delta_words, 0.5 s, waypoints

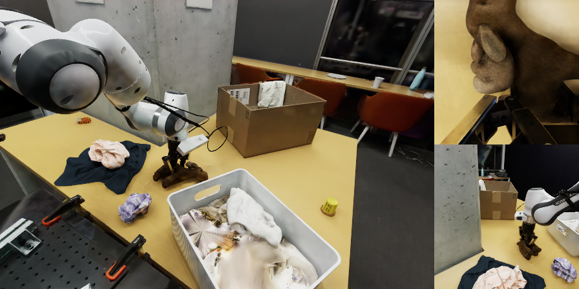R -131 587 719, -1 100 0, -62 -1 -78, 47. Camera 619, 4 53 85, 100 -7 0

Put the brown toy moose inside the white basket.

R right 3 up 91 away 1 tipright 1 close 40
